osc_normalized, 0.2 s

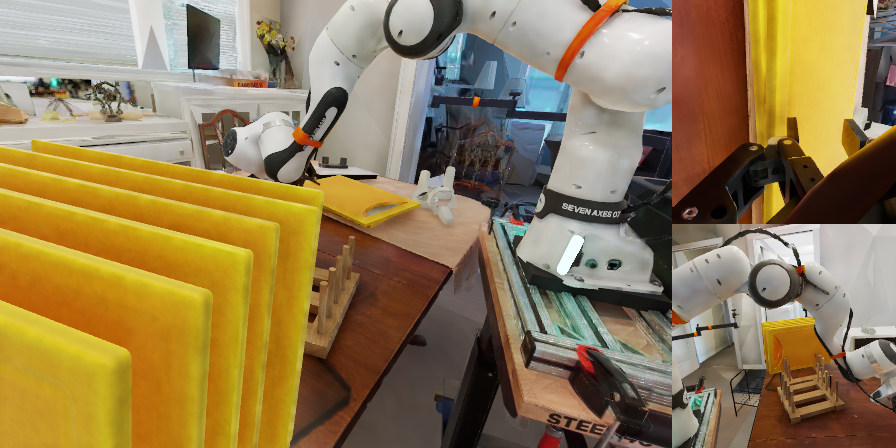R 609 -282 87, -33 -79 -51, -21 -47 86, 38. Camera 258 657 420, 25 -88 -41, -95 -30 7

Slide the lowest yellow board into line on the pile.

[-0.004, -0.001, -0.003, 0.004, 0.007, -0.009, 0.13]
